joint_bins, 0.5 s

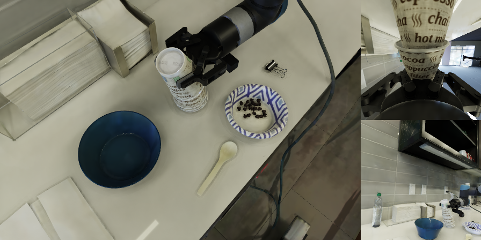R joints -209 -51 72 -30 -27 8, 643 53 157, 3 100 -7, -100 3 1, 63. Camera 391 230 548, 35 -28 -89, -64 -77 -2

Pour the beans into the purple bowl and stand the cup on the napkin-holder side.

136 111 153 53 123 188 189
